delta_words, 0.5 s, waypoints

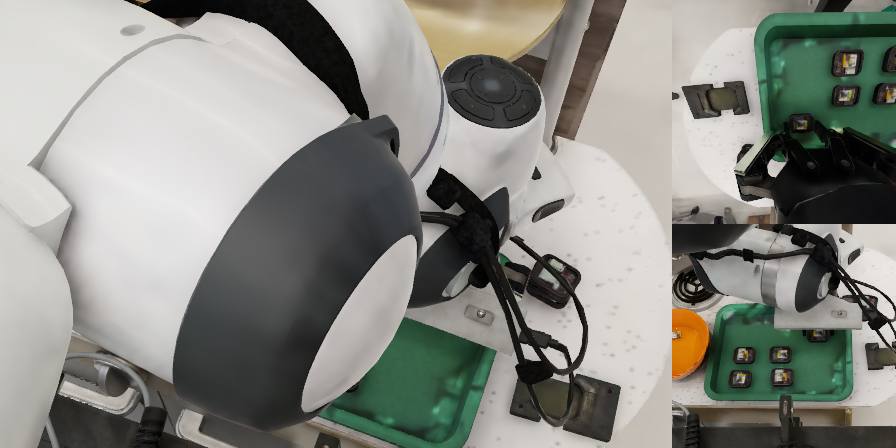R 102 933 425, 0 100 0, -93 -1 36, 50. Camera 954, 0 88 48, 100 0 0

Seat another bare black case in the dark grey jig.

R left 2 up 24 near 6 tipaway 0 open 8
